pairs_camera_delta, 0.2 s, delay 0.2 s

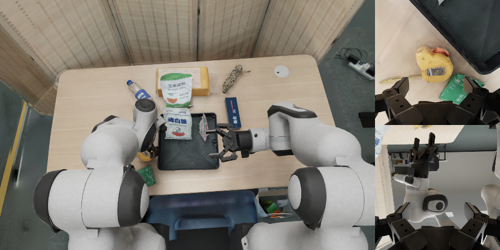R 80 69 987, -100 8 -1, 7 91 -40, 85. L -188 109 1162, -14 54 83, 73 62 -28, 85. Camera 1194, -1 -38 -93

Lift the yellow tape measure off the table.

R: position x=+0 y=-2 z=-5 rotation rx=+1.5 ry=-0.2 rz=+1.2 grip=+1 | L: position x=-1 y=+0 z=+2 rotation rx=+0.4 ry=-0.7 rz=+0.4 grip=+1
